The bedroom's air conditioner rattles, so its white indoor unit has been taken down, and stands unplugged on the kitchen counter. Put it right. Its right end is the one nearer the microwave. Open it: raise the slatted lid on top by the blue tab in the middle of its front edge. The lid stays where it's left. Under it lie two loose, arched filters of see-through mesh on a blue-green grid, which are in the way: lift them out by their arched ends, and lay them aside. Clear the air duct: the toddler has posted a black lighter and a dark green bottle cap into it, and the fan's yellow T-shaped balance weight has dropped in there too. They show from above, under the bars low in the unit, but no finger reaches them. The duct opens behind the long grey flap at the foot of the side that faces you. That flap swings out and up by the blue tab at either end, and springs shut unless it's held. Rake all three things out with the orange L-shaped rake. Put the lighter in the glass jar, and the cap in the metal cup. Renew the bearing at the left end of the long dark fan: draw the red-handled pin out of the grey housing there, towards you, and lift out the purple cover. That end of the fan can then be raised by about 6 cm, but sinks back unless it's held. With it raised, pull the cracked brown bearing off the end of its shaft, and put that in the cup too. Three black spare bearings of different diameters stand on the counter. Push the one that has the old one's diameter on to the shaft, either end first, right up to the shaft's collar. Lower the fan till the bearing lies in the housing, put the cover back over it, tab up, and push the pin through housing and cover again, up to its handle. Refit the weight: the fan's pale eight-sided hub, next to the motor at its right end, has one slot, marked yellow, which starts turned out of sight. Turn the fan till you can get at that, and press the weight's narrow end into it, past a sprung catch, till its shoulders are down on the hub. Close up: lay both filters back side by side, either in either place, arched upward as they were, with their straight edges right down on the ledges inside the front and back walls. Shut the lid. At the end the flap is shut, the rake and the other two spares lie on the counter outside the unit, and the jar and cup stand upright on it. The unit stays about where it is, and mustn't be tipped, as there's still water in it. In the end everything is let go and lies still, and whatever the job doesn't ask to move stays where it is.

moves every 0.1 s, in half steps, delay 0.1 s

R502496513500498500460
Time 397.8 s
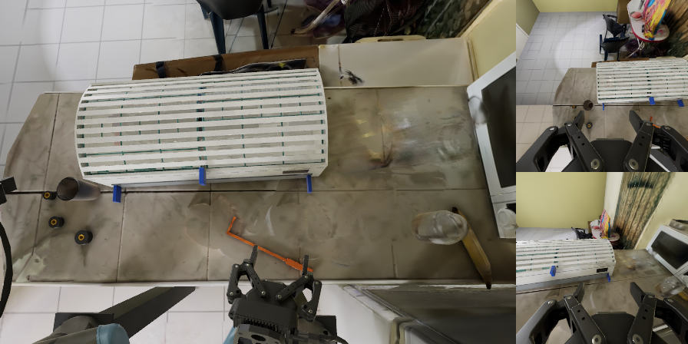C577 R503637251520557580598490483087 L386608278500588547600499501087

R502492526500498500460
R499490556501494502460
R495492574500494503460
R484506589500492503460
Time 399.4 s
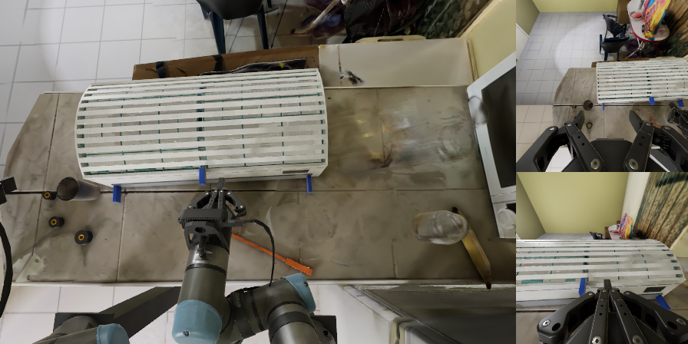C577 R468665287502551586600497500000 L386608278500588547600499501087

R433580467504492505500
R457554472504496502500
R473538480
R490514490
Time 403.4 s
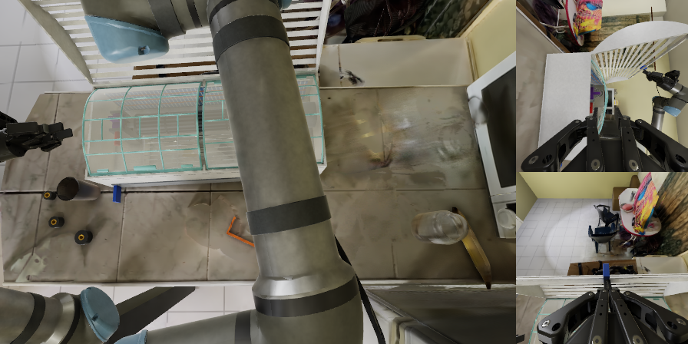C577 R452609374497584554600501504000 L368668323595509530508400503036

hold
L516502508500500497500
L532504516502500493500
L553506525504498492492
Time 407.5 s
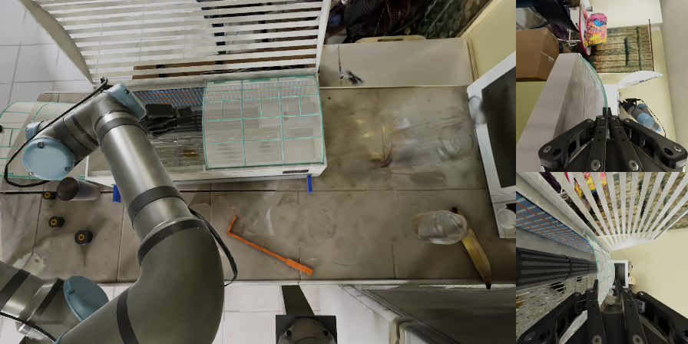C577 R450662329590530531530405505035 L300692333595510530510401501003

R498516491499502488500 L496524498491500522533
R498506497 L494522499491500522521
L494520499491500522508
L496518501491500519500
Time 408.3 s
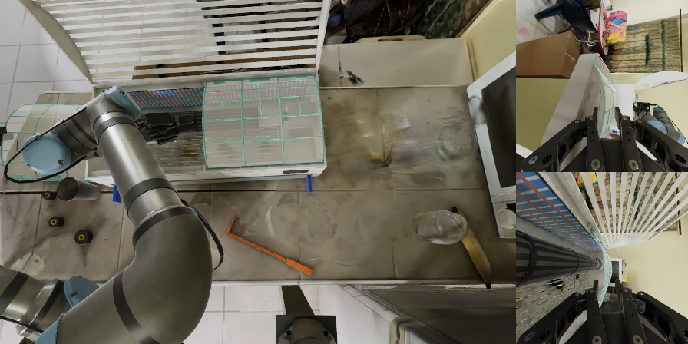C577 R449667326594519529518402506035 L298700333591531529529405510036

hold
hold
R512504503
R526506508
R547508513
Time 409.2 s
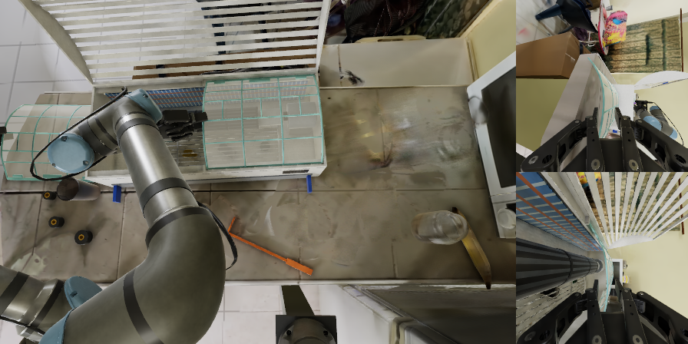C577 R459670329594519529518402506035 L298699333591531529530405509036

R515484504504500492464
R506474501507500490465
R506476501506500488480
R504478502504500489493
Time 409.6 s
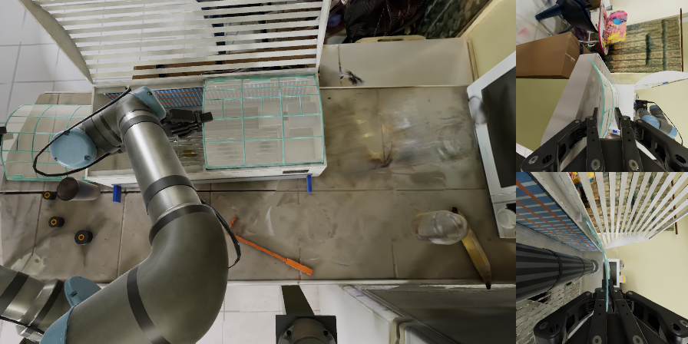C577 R462667329595514529514401503006 L298699333591531529530405509036

R504480502504500489495
R503488500504500495495
R503494500
hold
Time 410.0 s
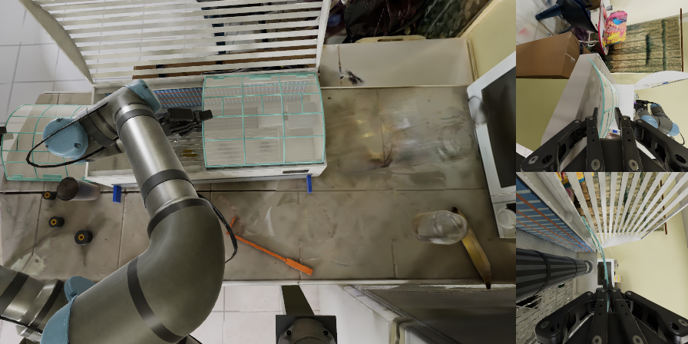C577 R462664329595508530508400500004 L298699333591531529530405509036

hold
hold
hold
hold
hold
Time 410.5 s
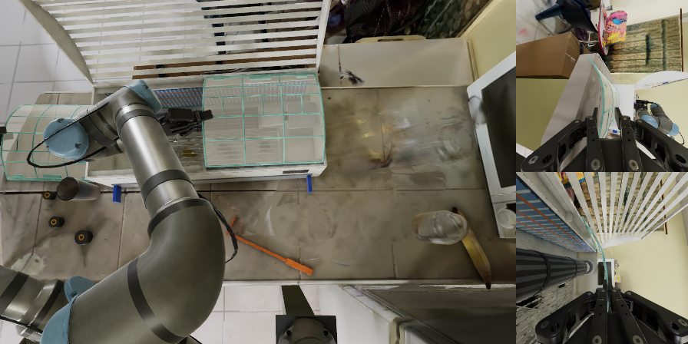C577 R462664329595508530508400500003 L298699333591531529530405509036

R500486500 L485494496
R500470497 L471490491
R506432495499500506496 L448480484
R512404493500500510496 L441476477
R547390493499500526496 L459446475503498510500
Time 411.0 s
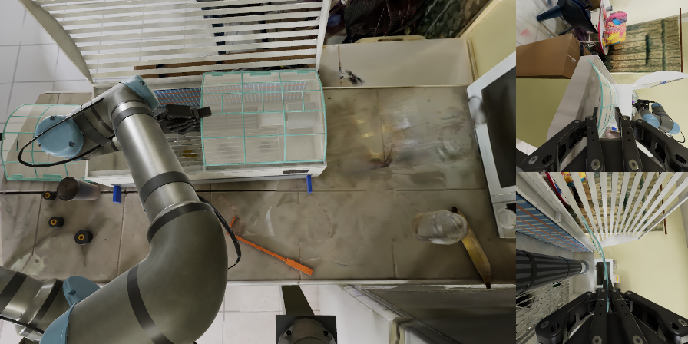C577 R463656329595510530510401501003 L293696331590532528530405509036

R575396494498500538496 L488422474505496521500
R600398494497500547496 L537400463508496534500
R601398495497500547496 L563398451508496538500
R602402494497500547496 L599414439509494543500
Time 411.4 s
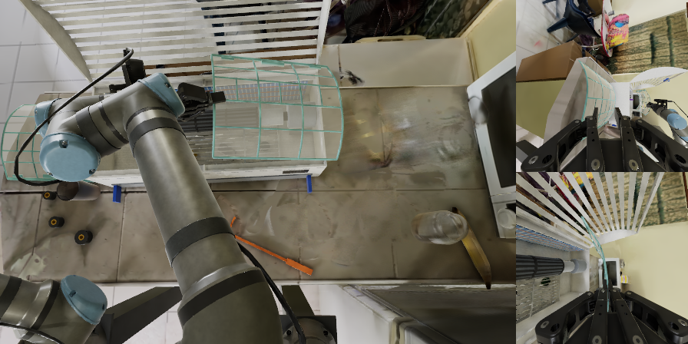C577 R476637328590532530533406501003 L293682325585543531543410507036

R602400494498500548496 L613432437511494542500
R602404494497500550496 L626454435510494540500
R604406496498500551496 L626464435510496540500
R615426497498500554496 L630478434507496540500
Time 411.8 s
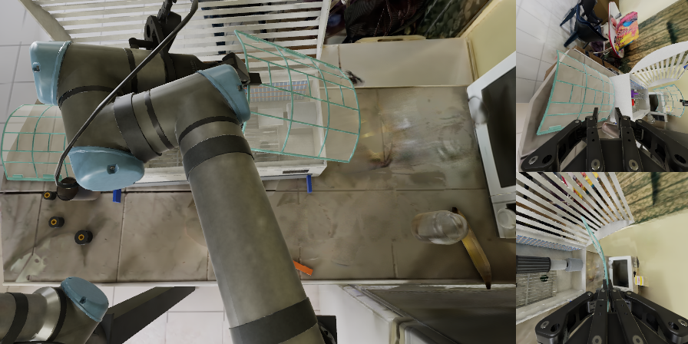C577 R495619327576558529560420503003 L314670314569562537565424503036

R624442500499500556496 L632484433508496541500
R636478502497500557496 L633494434510496540500
R637502504497500557496 L633500434510496540500
R635530505499500556496 L631512436508494538500
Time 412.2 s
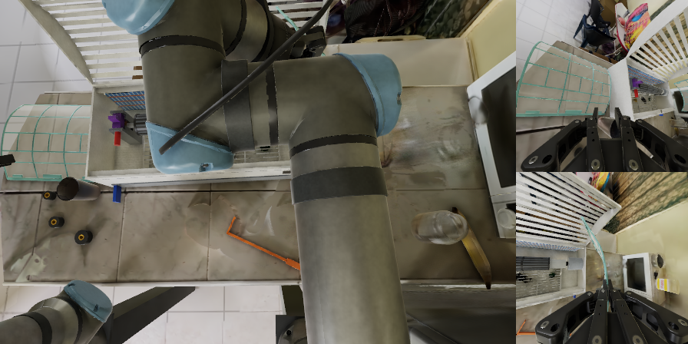C577 R519610327551582527584446504003 L338668302550575543583444502036

R634540506500500554496 L631518436508494538500
R634548506499500553496 L630530437510494540500
R634548506498500554496 L628538438510496540500
R615556505497500547496 L622558443508496541500
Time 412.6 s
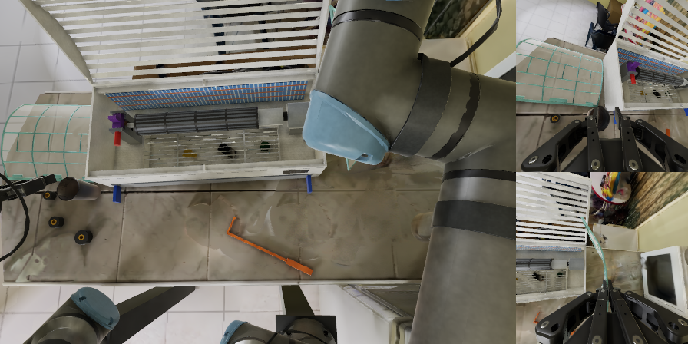C577 R543617328520594527598478504003 L362672290528582549594466502036

R599560506498500538496 L614572446508496541500
R558570504499500523496 L588590458507496537500
R530578503499500513496 L565596467507496532500
R501566502 L536578481504496522500
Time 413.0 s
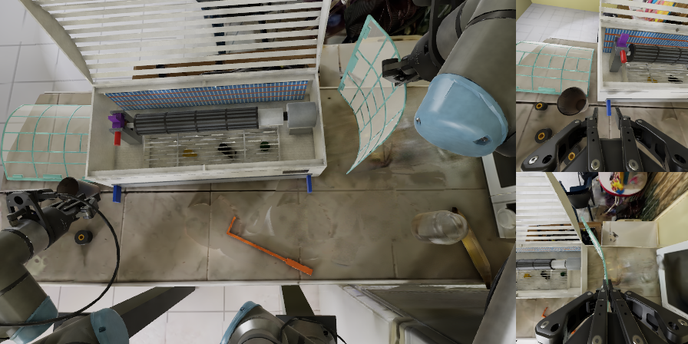C577 R559628328499597526600500504003 L381685281506584554600491503036

R501550502 L525554487503498515500
R498524501 L508522497502500506500
R498512501 L503512498
L500500500
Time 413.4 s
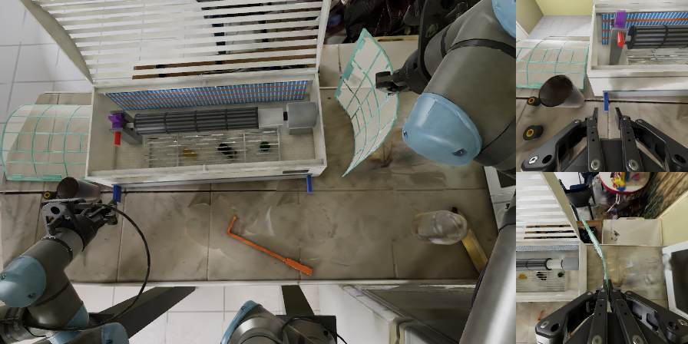C577 R560636328498597526600501504003 L385694279498583556600500504036

hold
hold
hold
hold
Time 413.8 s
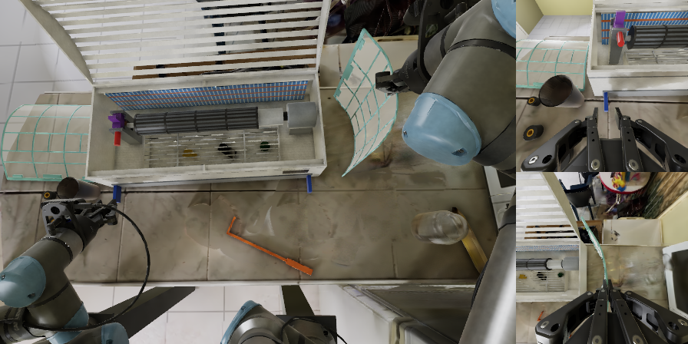C577 R560636328498597526600501504003 L385694279498583556600500504036

hold
R500512500
R500524500498498501496
R500528500
R501524502
R503514500
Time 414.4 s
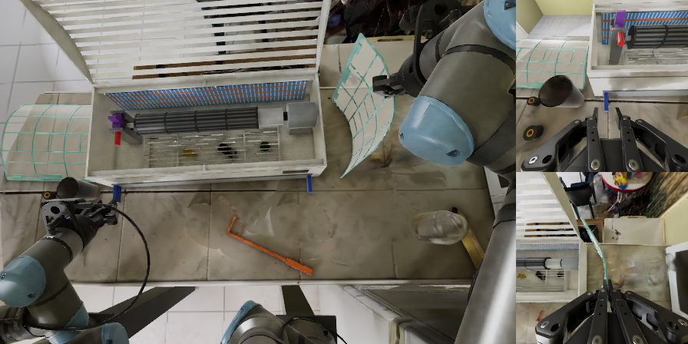C577 R559640328497597525600502505003 L385694279498583556600500504036

R502506499
R502500499501500502536
R500500500501500502536
R500498500500500500536
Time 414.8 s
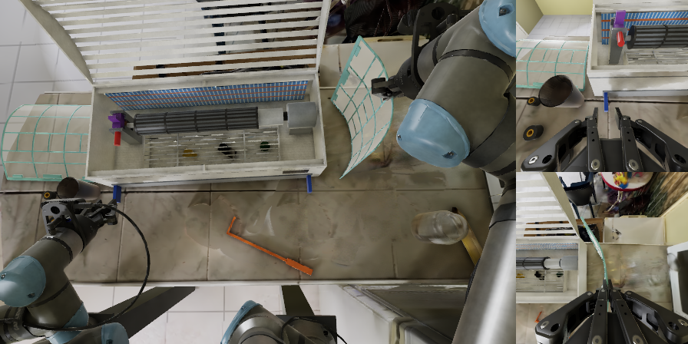C577 R559641329497597525600502505009 L385694279498583556600500504036

R500498500500500500524
R502498499500500500513
hold
hold
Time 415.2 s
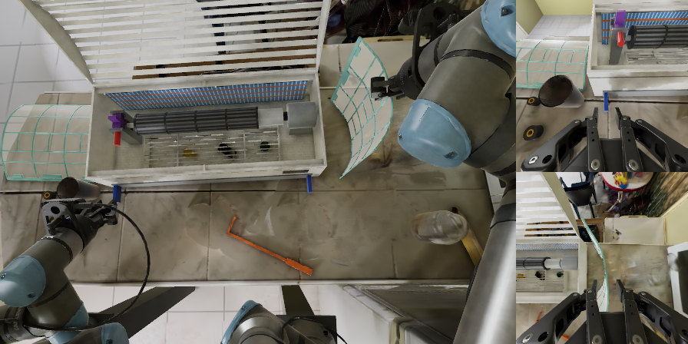C577 R559641328497597525600502505039 L385694279498583556600500504036

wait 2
R500484500
R500468500
R499438498
R497422492
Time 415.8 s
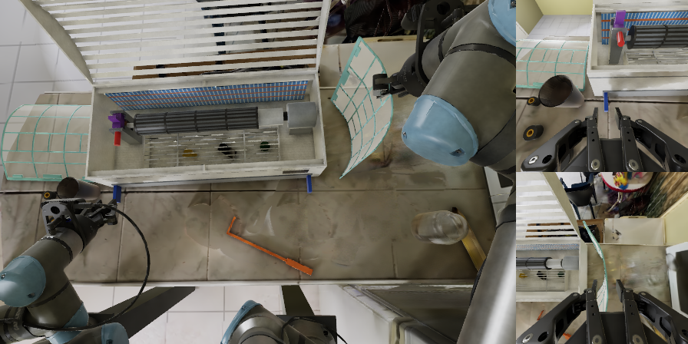C577 R559639328497597525600502505039 L385694279498583556600500504036

R484428457498488497500
R471448424496478495500
R456480386494468495500
R451500372495468496500
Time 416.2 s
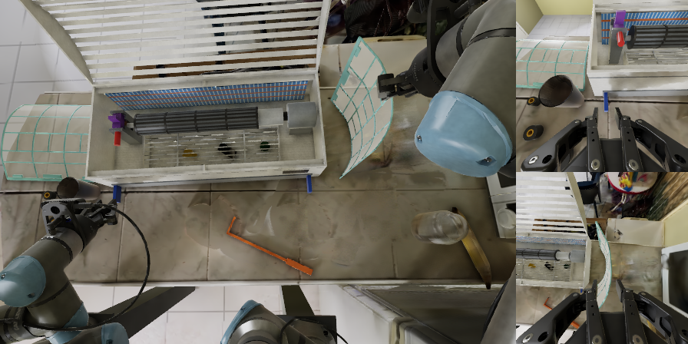C577 R556626319496597524599501513039 L385694279498583556600500504036

R448522362494466495500
R449532364494466495500
R449546366494464495500
R450550368494466495500
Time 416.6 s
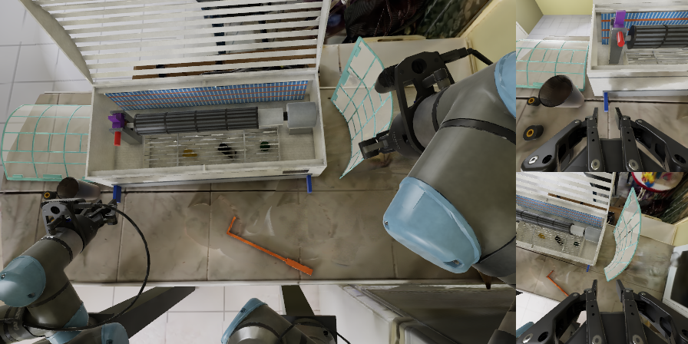C577 R546630295494598519594499534039 L385694279498583556600500504036

R451558372494466495500
R452562374494466495500
R453572378493466498500
R454576380494466495500
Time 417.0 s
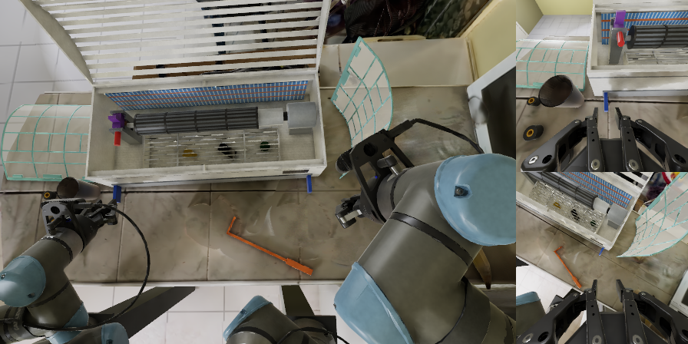C577 R537640271494599514584498554039 L385694279498583556600500504036

R456586386494466495500
R458590389494464495500
R462602398492466496500
R464608404494466495500
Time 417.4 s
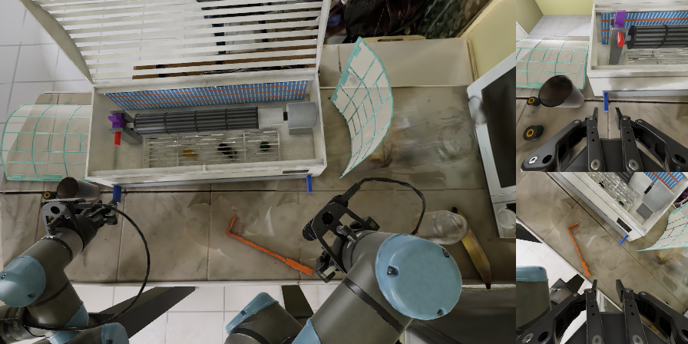C577 R529656250494599508570498572039 L385694279498583556600500504036

R468622419494466495500
R473626430495466496500
R480624453495468496500
R488612467495472496500
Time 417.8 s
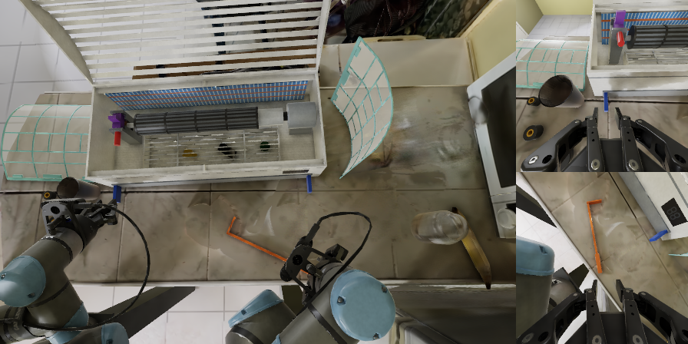C577 R523678236496600504553499585039 L385694279498583556600500504036

R493580483496480495500
R496554491496488498500
R498524497
R499512498
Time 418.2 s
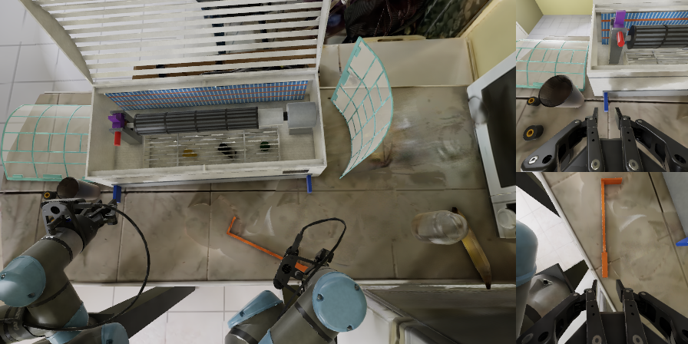C577 R522692233498600501543500591039 L385694279498583556600500504036

hold
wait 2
R499512498
R499524498
R497552500
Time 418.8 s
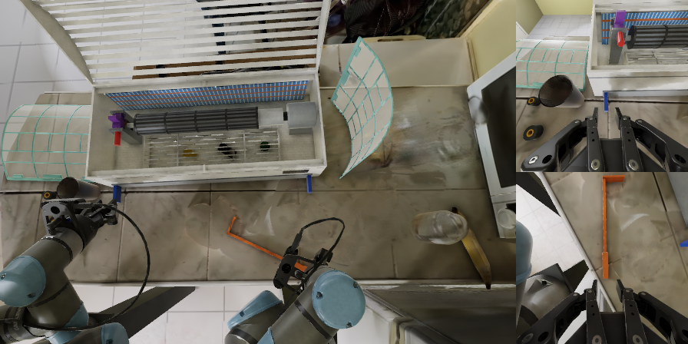C577 R522694233498600501542500591039 L385694279498583556600500504036

R497570502
R497572502
R498558501
R499542498
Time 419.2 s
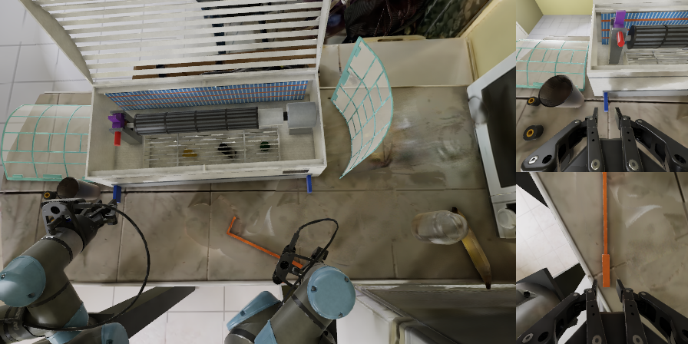C577 R522705233498600501542500591039 L385694279498583556600500504036

R499534498
R499518498
R500506500
R500500500500498500460
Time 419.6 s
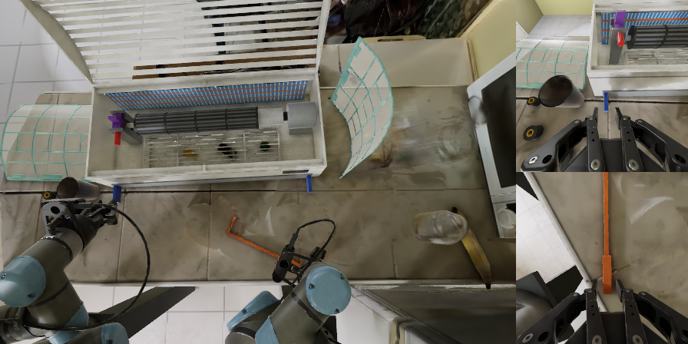C577 R521710233498600500542501591039 L385694279498583556600500504036

R500500500500498500460
R500500500502498499461
R500500500500500500476
R500500500500500500484
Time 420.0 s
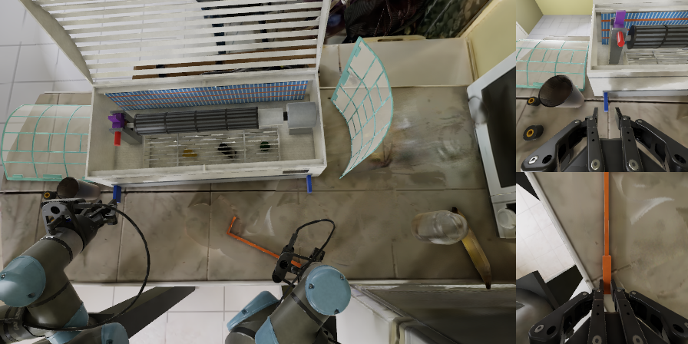C577 R521710233498600501541500591016 L385694279498583556600500504036

R500500500500500500484
R500500500502500499484
hold
hold
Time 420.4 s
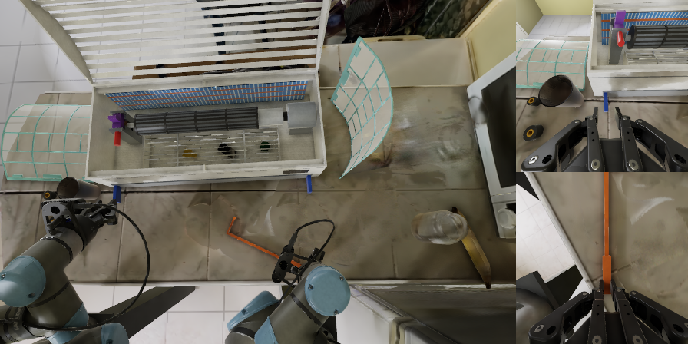C577 R521710233498600501541500591016 L385694279498583556600500504036

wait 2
R500486500499500498490 L500516503
R500472500496500495490 L500532507
R493452500496504491490 L502554509
R483444500494508489490 L503562510
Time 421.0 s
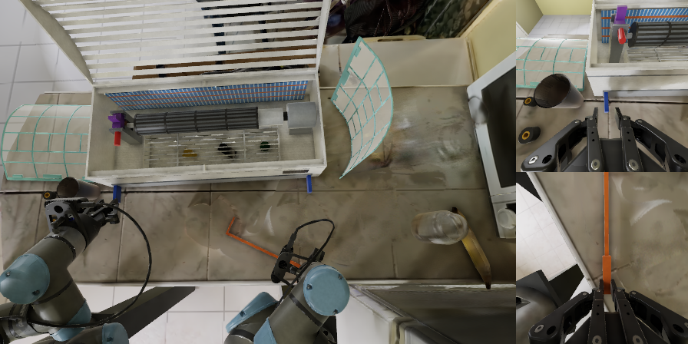C577 R521708233499600500541501591016 L385696279498583556600500504036

R445458496497526492490 L502558509
R414480491498542497490 L500548507
R380498482499558498490 L500524503
R367498478500564500490 L500512500
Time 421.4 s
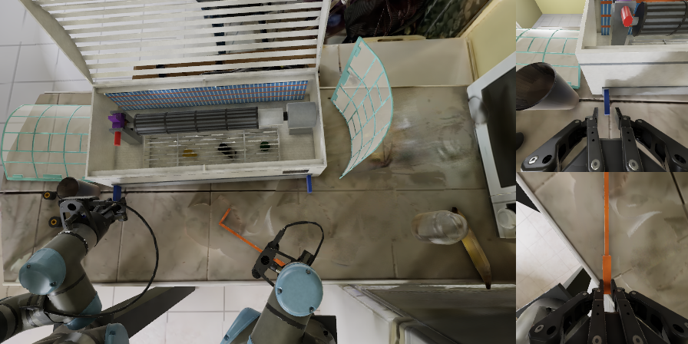C577 R510701232503600497558501582016 L385707282498583556600500504036

R362498468500566500490
R362498460500566500490
R364500456500566500490 L502500499500498500464
R363500459500566500490 L502500499500498500464
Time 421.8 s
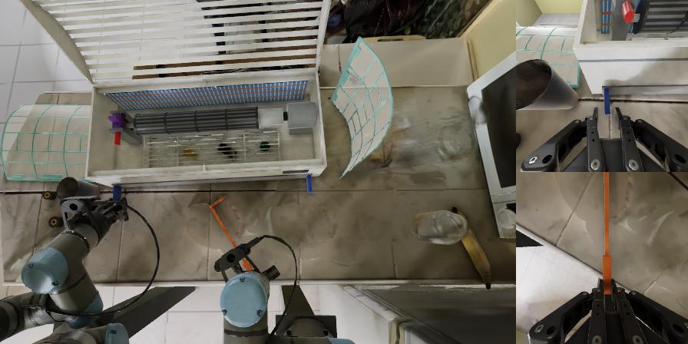C577 R485701225502600495586501551016 L385707282498583556600500504036

R362500465500568500490 L502500499500500500464
R360498472500568500490 L498500501500500500480
R358502486500570500490 L500500500500500500489
R358504496500568500490 L500500500500500500489
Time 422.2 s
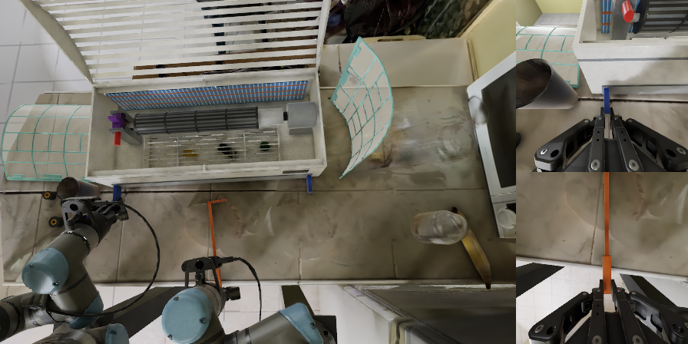C577 R460701219500600495599501511016 L385707281498583556600500505011

R373506509500562500490 L500500500500500500489
R388506513500552500490
R425504513500536500490 L500492497494498499490
R449504508500524500490 L501484494490498500490
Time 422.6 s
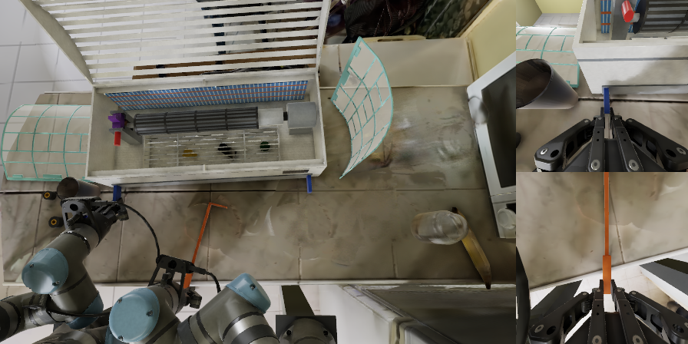C577 R438702220498600495596501473016 L385707281498583555600500504011

R478500504502510499490 L500474493484500499490
R490500503 L500472493484500499490
R498498501 L499470496483500500490
L499470498483498500490
